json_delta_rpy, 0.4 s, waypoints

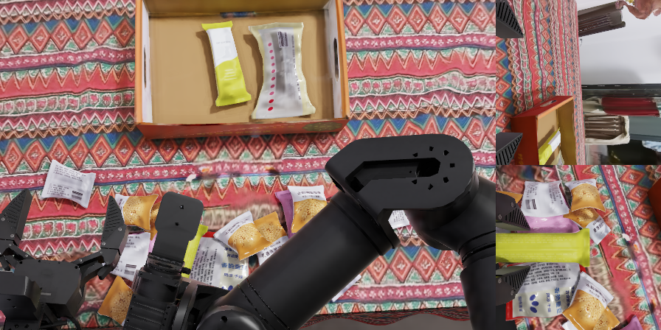R 238 114 52, 18 5 -98, -30 -95 -11, 47. L 374 240 118, 96 -13 -26, -14 -99 -2, 108. Camera 154 14 1016, 26 -1 -97, -5 -100 0

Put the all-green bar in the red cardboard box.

{"right": {"position": {"x": 32.0, "y": -0.6, "z": 60.9}, "rotation": {"roll": 0.7, "pitch": -0.6, "yaw": 0.0}, "grip": 0.38}}
